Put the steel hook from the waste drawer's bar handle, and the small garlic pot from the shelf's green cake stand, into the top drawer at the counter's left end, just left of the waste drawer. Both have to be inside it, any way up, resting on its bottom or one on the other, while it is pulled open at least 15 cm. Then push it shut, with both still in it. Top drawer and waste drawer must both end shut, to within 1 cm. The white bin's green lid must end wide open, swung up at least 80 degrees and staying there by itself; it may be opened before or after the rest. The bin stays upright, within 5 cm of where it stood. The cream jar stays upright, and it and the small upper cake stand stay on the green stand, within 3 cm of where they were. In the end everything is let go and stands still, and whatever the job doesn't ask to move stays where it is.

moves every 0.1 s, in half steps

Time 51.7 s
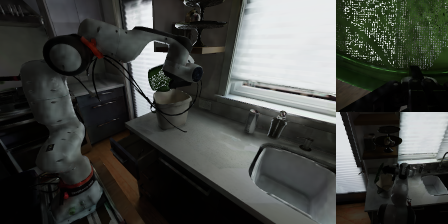C527 R498536486459502591409502459000e422511368

R491498523496508502500
R492498521494508501500
R492498519494508501500
R492498519494508501500
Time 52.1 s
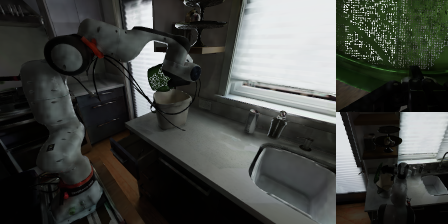C527 R496535489459502591409502459000e422511369

R492498517494508501500
R495500512494508501500
R497500508496508502500
R500502504496508502500
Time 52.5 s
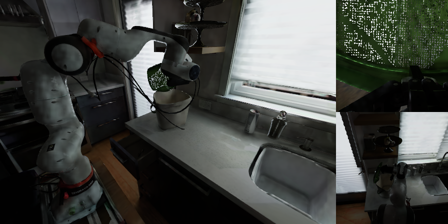C527 R496534490459502591409502459000e421511369

R500502502496508502500
R500504502494506501500
R500504502494506501500
R498504502494506501500
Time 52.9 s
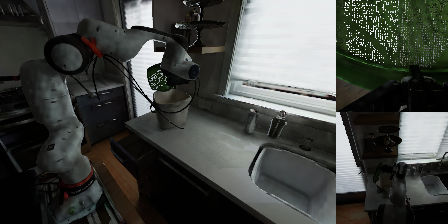C527 R496534491461502592408501461000e421511369

R496504500496504502500
R494506497
R494508495
R496508496
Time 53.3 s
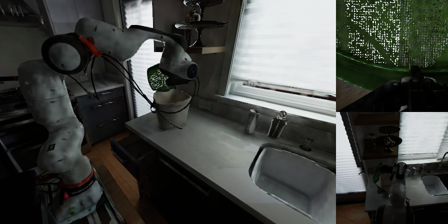C527 R496534491462503593407500462000e420511368

R498506496
R500502498
hold
hold
hold
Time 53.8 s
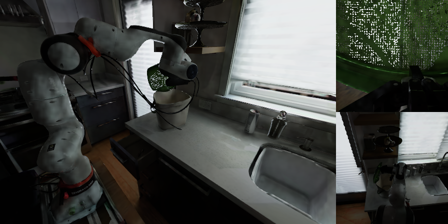C527 R495535491462503593407499462000e419511368

R513506471500500498540
R524512444500500498540
R522512446500500498540
R520512430500496498540
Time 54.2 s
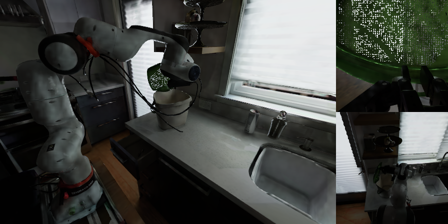C527 R500536486465503594406498465025e419510367

R517510421500494498540
R517510413500492496540
R524498408500494496533
R526488408500494496524
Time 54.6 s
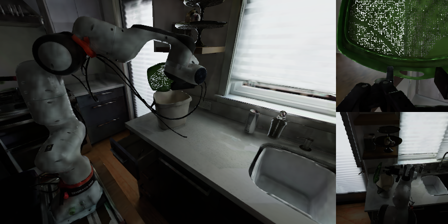C527 R505536474465503594406498465060e420510365

R528478410500496496515
R533454419494510495506
R542432426488524497500
R547402435484534498500
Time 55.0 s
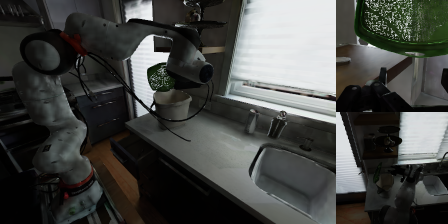C527 R512530462473504596404499473071e417509362

R553382441480542498500
R554372445478546498500
R556370450478546498500
R557374458480548500500
